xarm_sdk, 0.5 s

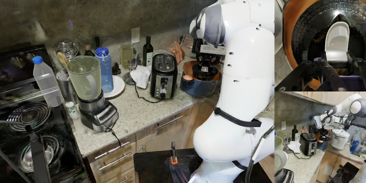R 598 -204 143, -3 -1 -100, 39 92 -2, 39. Camera -254 323 746, 75 -9 -66, -13 -99 0
arm.set_servo_cartesian([598.4, -204.0, 143.0, -178.6, -1.5, 157.2])
arm.set_gripper_position(381)

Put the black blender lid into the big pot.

arm.set_servo_cartesian([601.6, -202.7, 56.7, -179.9, -0.1, 158.0])
arm.set_gripper_position(0)
